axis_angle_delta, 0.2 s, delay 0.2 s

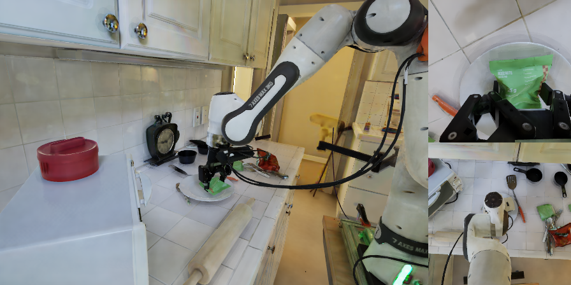R 548 -90 38, 4 -4 -100, 54 84 -1, 65. Camera 324 632 448, 30 -91 -30, -94 -33 6

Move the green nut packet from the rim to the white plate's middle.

position: 3.3 -1.7 0.4; rotation: -0.48 -0.88 -0.01 8.6; gripper: 2.5
